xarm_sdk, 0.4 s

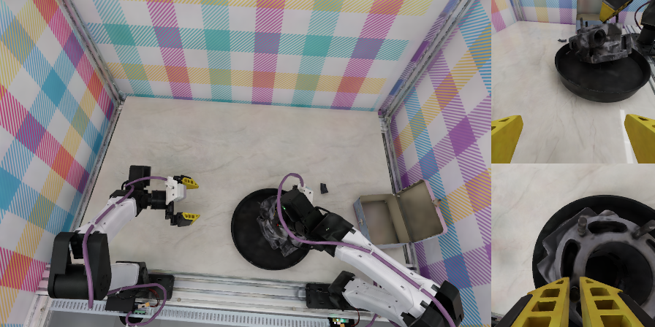R 211 -116 153, 48 30 -82, -12 -91 -41, 8. L 243 152 132, 16 -92 -35, -99 -17 1, 93. Camera -90 -10 1000, 48 1 -88, 5 -100 1
right.set_servo_cartesian([211.3, -115.9, 152.7, -153.8, -23.6, -18.8])
right.set_gripper_position(69)
left.set_servo_cartesian([242.6, 152.2, 131.8, 178.0, -69.6, -78.3])
left.set_gripper_position(846)

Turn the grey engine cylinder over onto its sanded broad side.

right.set_servo_cartesian([199.7, -105.4, 149.3, -164.6, -36.3, -16.4])
right.set_gripper_position(0)
left.set_servo_cartesian([242.9, 152.2, 131.9, 178.0, -69.6, -78.2])
left.set_gripper_position(850)
